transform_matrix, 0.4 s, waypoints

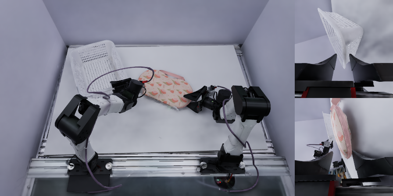R 336 -174 42, 60 75 -28, -17 -22 -96, 70. L 383 211 105, 81 34 -48, -45 -16 -88, 48. Camera -167 42 954, 49 0 -87, -1 -100 0
right matrix: 0.779 -0.172 0.603 0.336 -0.627 -0.223 0.746 -0.174 0.006 -0.960 -0.281 0.042; gripper: 0.070
left matrix: 0.371 -0.452 0.811 0.383 -0.928 -0.157 0.337 0.211 -0.025 -0.878 -0.478 0.105; gripper: 0.048

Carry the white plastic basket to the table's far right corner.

right matrix: 0.749 -0.222 0.625 0.342 -0.663 -0.229 0.713 -0.175 -0.015 -0.948 -0.319 0.029; gripper: 0.007
left matrix: 0.346 -0.475 0.809 0.390 -0.938 -0.152 0.312 0.205 -0.025 -0.867 -0.498 0.094; gripper: 0.000
